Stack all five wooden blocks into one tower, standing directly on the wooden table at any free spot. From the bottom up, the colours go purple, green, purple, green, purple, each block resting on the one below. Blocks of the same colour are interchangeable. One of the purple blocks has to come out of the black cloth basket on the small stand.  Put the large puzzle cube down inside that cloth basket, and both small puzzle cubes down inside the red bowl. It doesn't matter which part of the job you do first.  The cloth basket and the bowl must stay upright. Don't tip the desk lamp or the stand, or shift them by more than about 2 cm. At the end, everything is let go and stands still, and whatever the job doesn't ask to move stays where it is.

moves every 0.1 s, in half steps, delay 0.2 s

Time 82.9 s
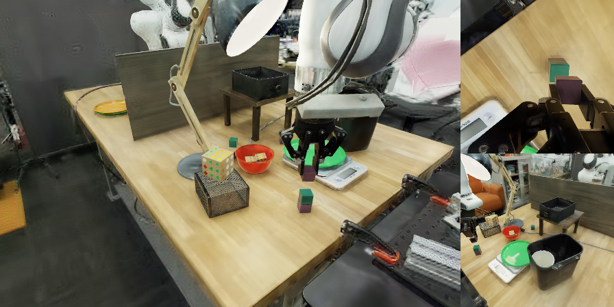C529 R541583376500600493400500496026e599427341

R503520495
R503520495
R505520495
R503520495
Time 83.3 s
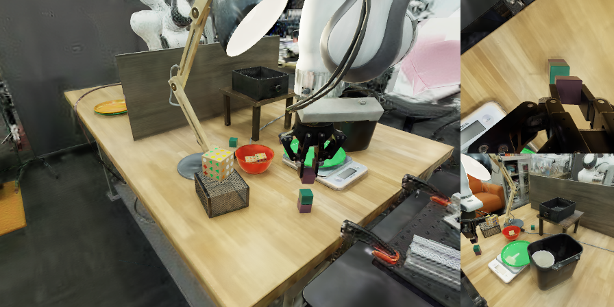C529 R541584375500600493400500496026e598427342

R503518495500502500490
R503520497
R503520497
R503518497
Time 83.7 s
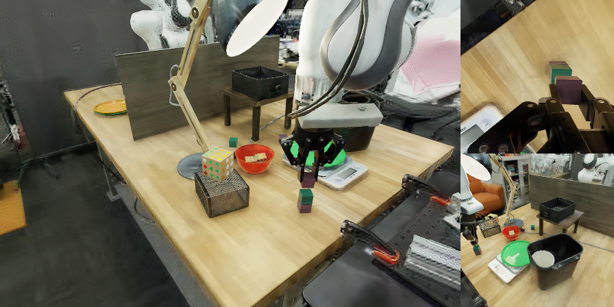C529 R542587375500600493400500496026e596428344

R502518498
R502518498
R502518498
R500516498
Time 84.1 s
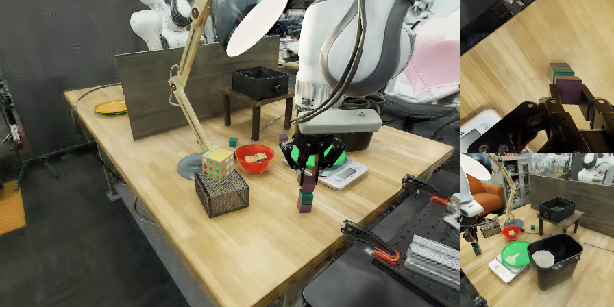C529 R542589375500600493400500496026e594429346

R500512498
R498508500
R498504500
R498504500
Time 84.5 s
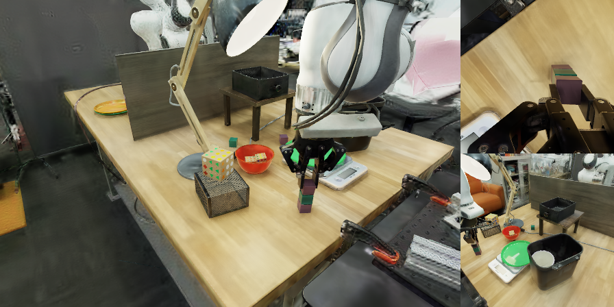C529 R542591375500600493400500496026e592430347

R498504500
R498504500
R498504500
R498504500
R498504500
R500500500
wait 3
R500500500500500500540
R500500500500500500540
R500500500500500500540
R500498500500500500540
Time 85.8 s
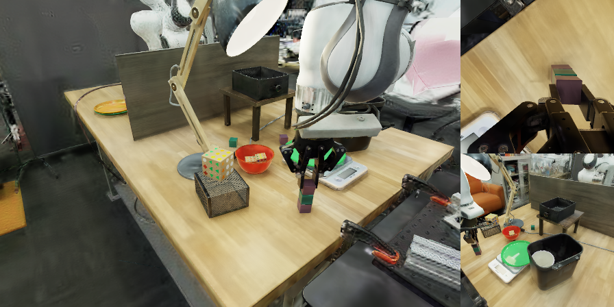C529 R542591375500600493400500497031e592430347

R500496500500500500534
R500496500500500500525
R500496500500500500516
R500496500500500500507
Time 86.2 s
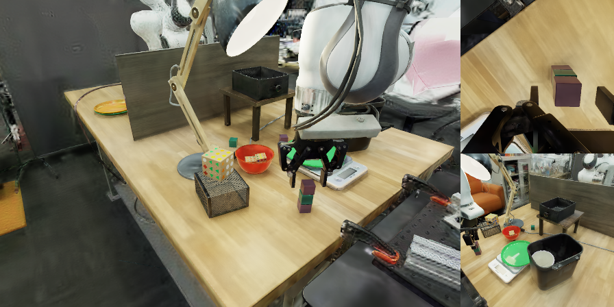C529 R542591375500600493400500497068e591430348

hold
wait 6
R502486500
R502476502
R498462492502500502500
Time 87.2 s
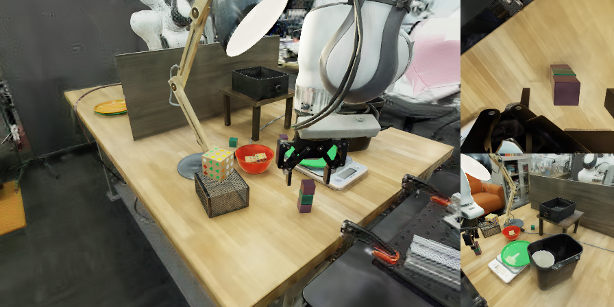C529 R542591375500600494400500497079e592430347

R497452484506500501500
R482464457511502506500
R473480432514502507500
R477494431512500508500
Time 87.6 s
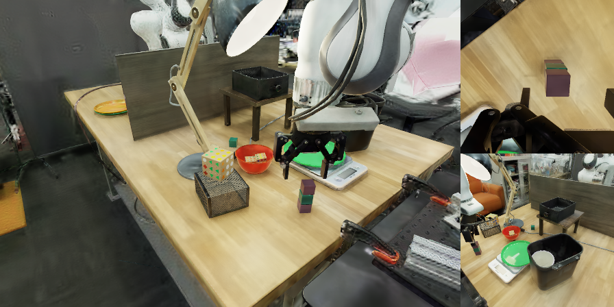C529 R539587375498600496400498498079e595428345

R469506427510500510500
R464510428506502511500
R459514425505504511500
R452518421502506510500
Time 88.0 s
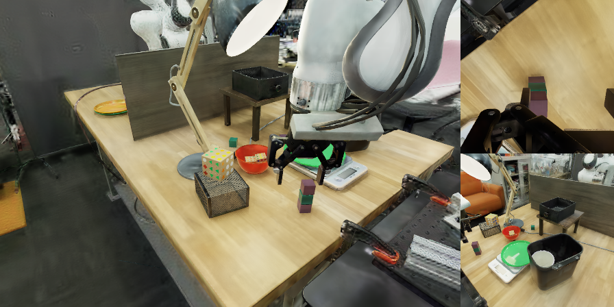C529 R534585365495600501400495498079e596427340

R447524418500508508500
R446528422497508507500
R433532431497510503500
R423536439498514498500
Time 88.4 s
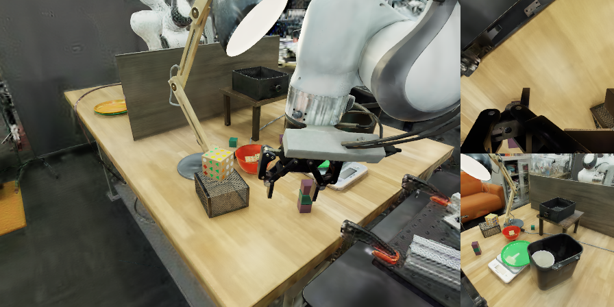C529 R527585354490599504401490501079e593428339

R418538446499516494500
R414542472506520489500
R409542496513522483500
R417540512517522482500
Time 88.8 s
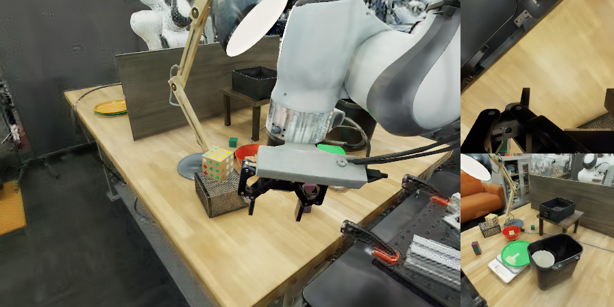C529 R517587344489599504401489509079e586430338

R418534537520522481500
R422528554524524480500
R435524557524520480500
R439516569527520482500
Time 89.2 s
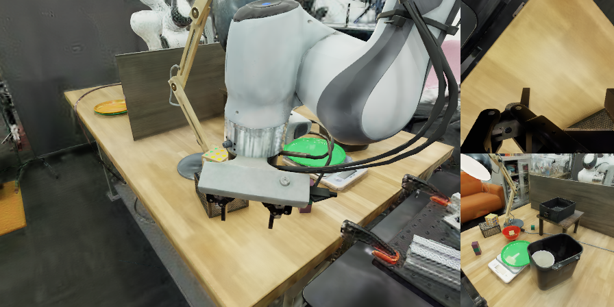C529 R505589344497599512402495521079e577434336

R445510574529520481500
R452506570527518484500
R453498576527518484500
R457494581529520483500
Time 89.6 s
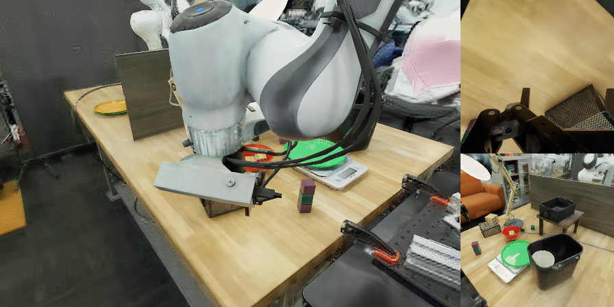C529 R496588355508597524406499533079e570439334

R462492578527518484500
R467488581527520484500
R471484582527520484500
R475484581527520484500
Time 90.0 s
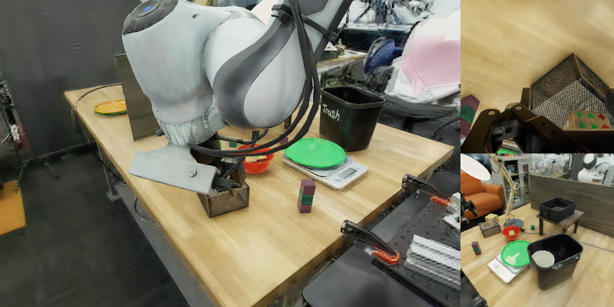C529 R491584364516593533410500543079e566442333

R480494558520512487500
R486498550518510488500
R493500544516508488500
R496500546516508488500
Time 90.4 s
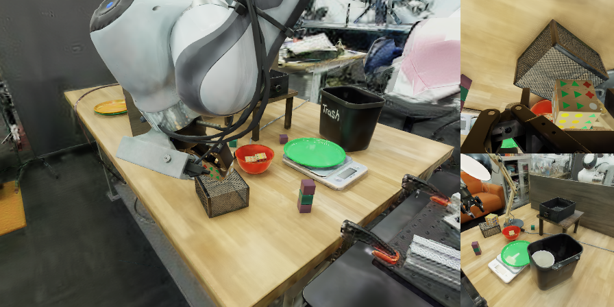C529 R488579374524588540415500552079e563444333

R495500542514508489500
R496504536512506491500
R499510531510504492500
R502514528510502492500
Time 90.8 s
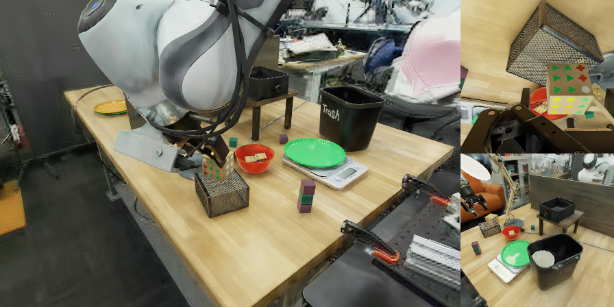C529 R487576380529585543418500557079e561446333

R504516528508502490500
R504516528508502490500
R504516528508502492500
R503518524507500492500
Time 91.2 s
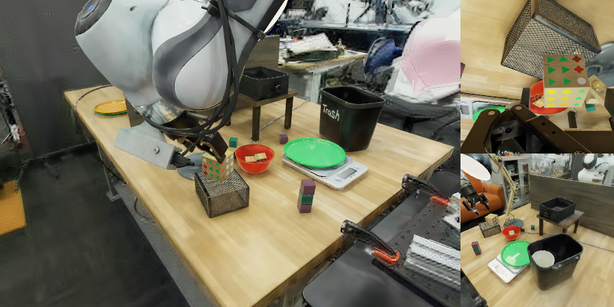C529 R487575383532583545420499559079e560447334

R502518518507498492500
R503516512505498493500
R502516510505498493500
R502514508505498493500
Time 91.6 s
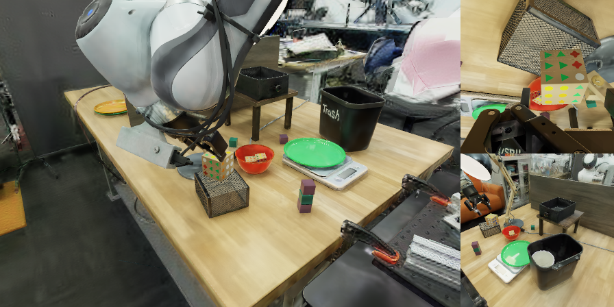C529 R488576385533583545420499560079e559448334

R502514508505498493500
R500514508503498495500
R499512506
R499506504
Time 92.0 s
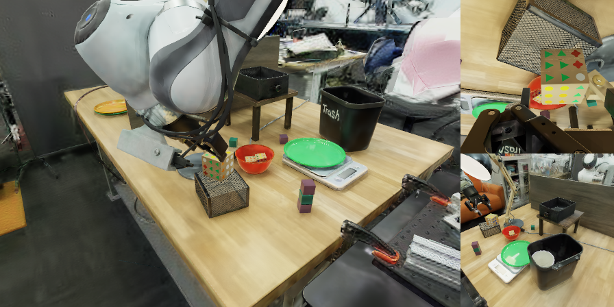C529 R488577385535581547420500560079e558449334

hold
hold
R500496498
R502496498
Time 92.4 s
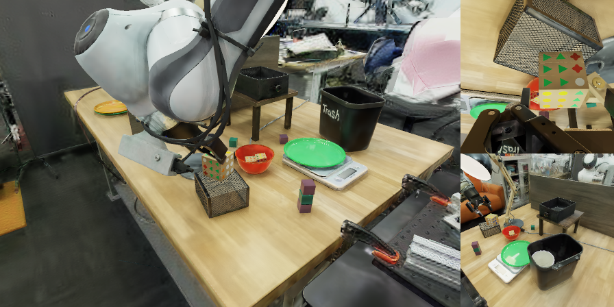C529 R488578386535581547420500560079e556451333

R503498497
R504498499
R504498499
R504498499
R504498499
R504498499
R504498499
R504498499
R503498497
R503498497
R503498497
R503498497
R503500497
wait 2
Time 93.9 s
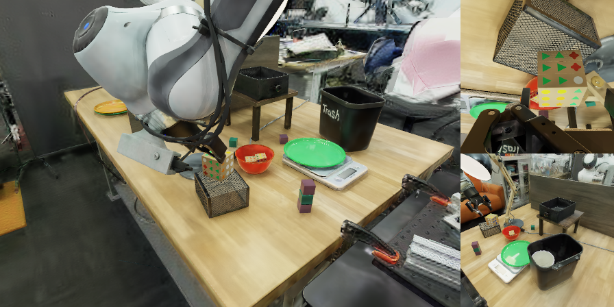C529 R487577386535581547420500560079e557450333

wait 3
R500506502
R505510505
R505512505
R506514509
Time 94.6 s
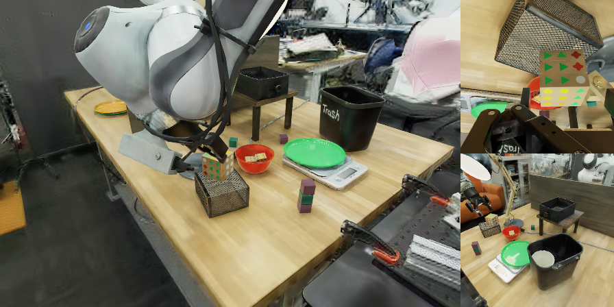C529 R488577386536581547420500560079e557450333

R505516511
R501516512
R500518516
R498520519
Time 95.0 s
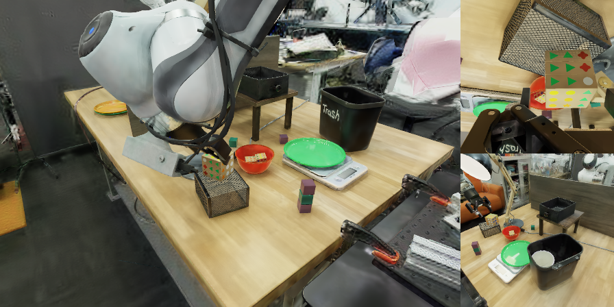C529 R490578386537580547420501560079e557450333

R496522519
R496524519
R496526519
R494526520
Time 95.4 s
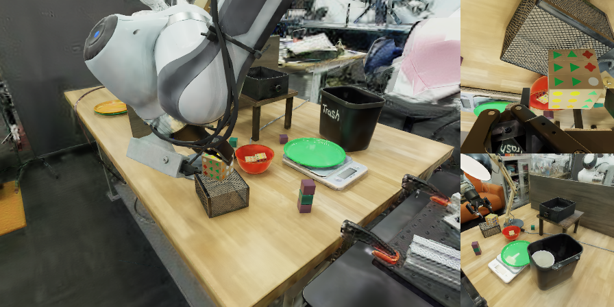C529 R491579387537580547420502560079e557450334

R494528520
R493530522
R492530520
R493532522
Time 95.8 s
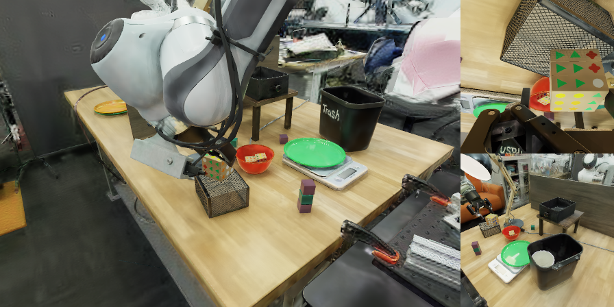C529 R493581388537580547420502560079e557450334

R493532522
R490530521
R490530521
R490530521
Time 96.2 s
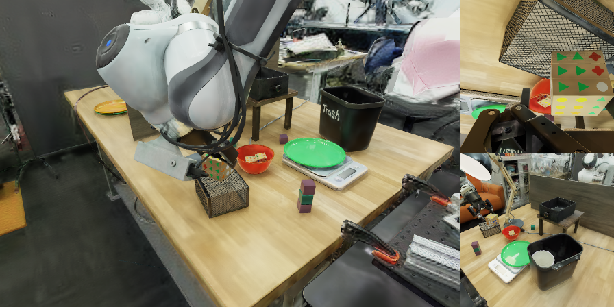C529 R494583389537580547420502560079e556451334

R490530521
R492528520
R490526519
R489522517
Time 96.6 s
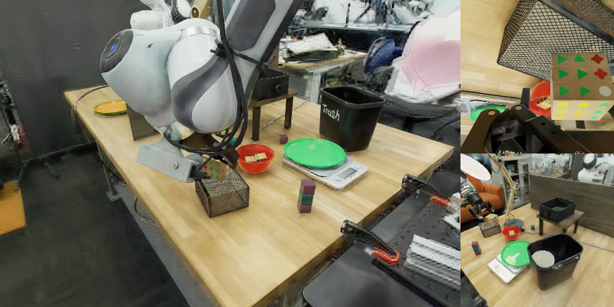C529 R494584390537580547420502560079e556451335

R487520515501500506500
R487518515501500506500
R487518515501500506500
R487518515
R490516512
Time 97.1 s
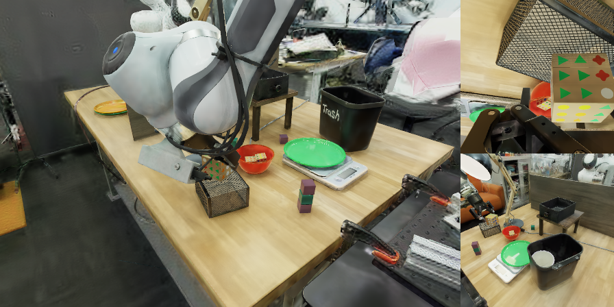C529 R494585390537580547420502560079e555452335

R492512508
R493506504
R492502500
R494498499
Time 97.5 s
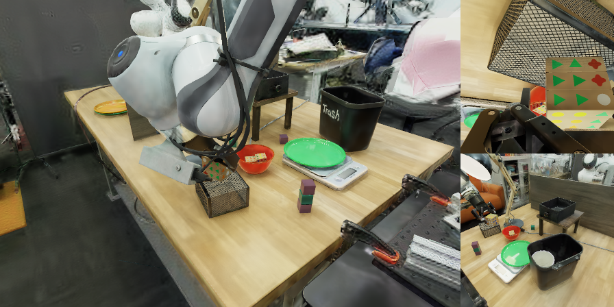C529 R494587392535581547420501559079e555453336

R494496499
R496498499
hold
hold
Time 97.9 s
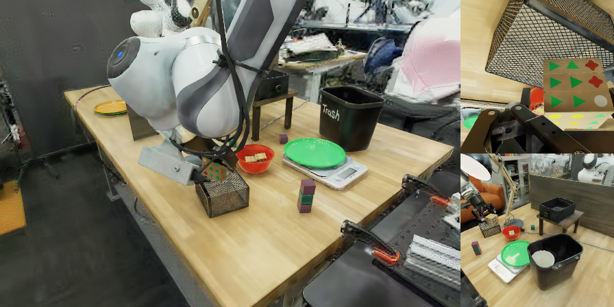C529 R493587392535581547420500560079e554453336

hold
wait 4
R502498498500500500460
R502498498500500500460
R502498500500500500460
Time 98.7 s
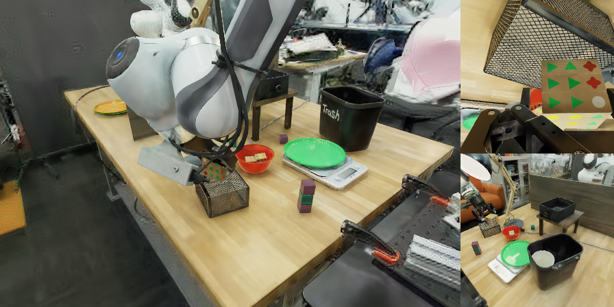C529 R493588392535581547420500560078e554453336

R502498500500500500460
R502498500500500498460
R502498500500500498460
R502498500500500498460
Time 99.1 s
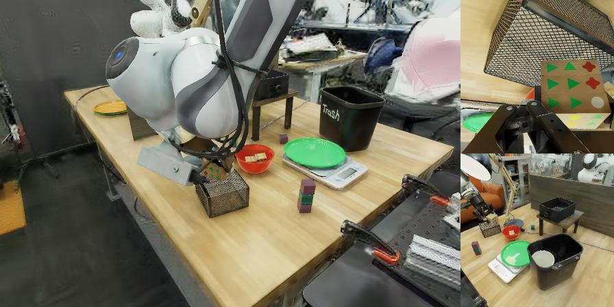C529 R493588392535581547420500560056e554453336

hold
hold
hold
hold
R495488495
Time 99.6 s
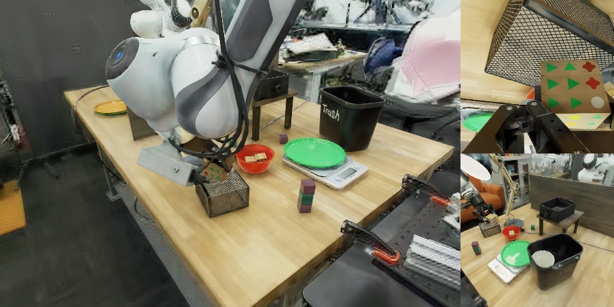C529 R493588392535581547420500560056e554453335

R492480490
R483462479
R479448470
R462426467497498505490
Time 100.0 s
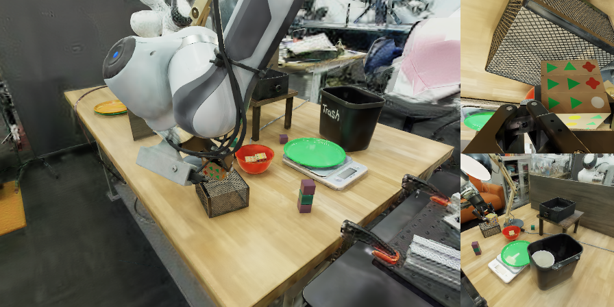C529 R492586391536581547420500560056e554453335

R449410466495494507490
R433392474492490510490
R422382482488486511490
R419376493484482510490
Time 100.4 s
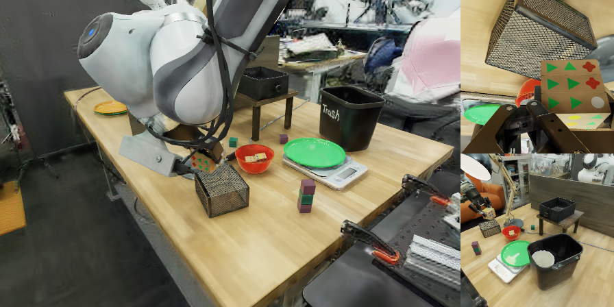C529 R485577388533581549419497558056e556451334

R418376500482480510490
R422378509482478510490
R426378516480476511490
R432378525479472509490
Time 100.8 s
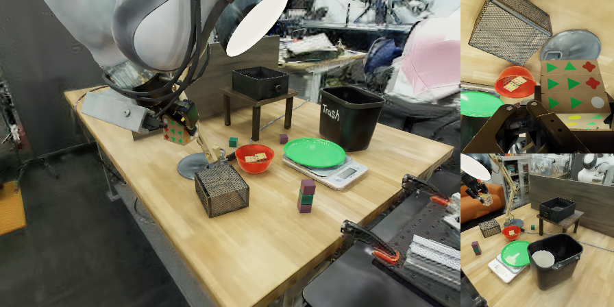C529 R472558387523584549414494551056e561446334

R436376533479468509490
R444376541479462507490
R449374548479458507490
R459378556479454505490
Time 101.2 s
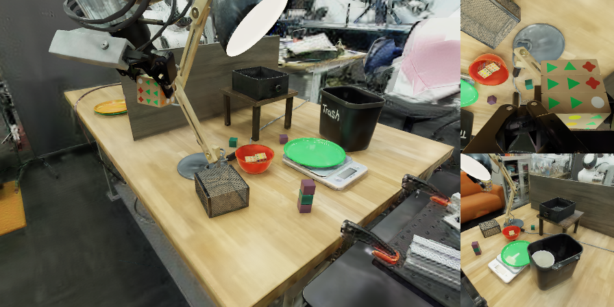C529 R461539392512588546408493539056e564443337

R467380563479450505490
R477390571480446502490
R485398573482444502490
R494414575484442502490
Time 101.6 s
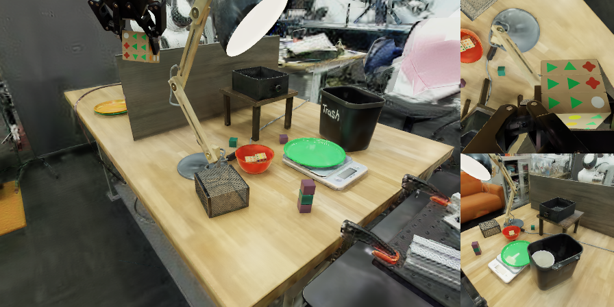C529 R454520402500592540402493518056e568441342

R498426576486442501490
R505442577488442503490
R509450576488442503490
R503468553491456504490
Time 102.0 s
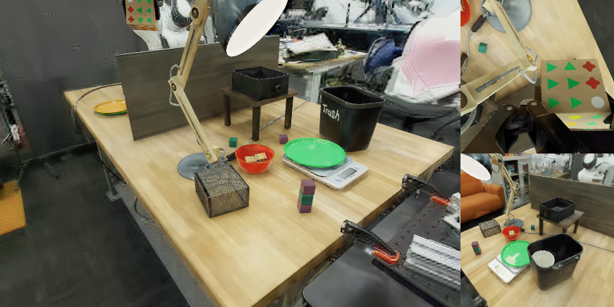C529 R454506415491594532401494491056e571440347

R506474556493456506490
R509478559493452508490
R504484546495462507490
R511486561498460509490
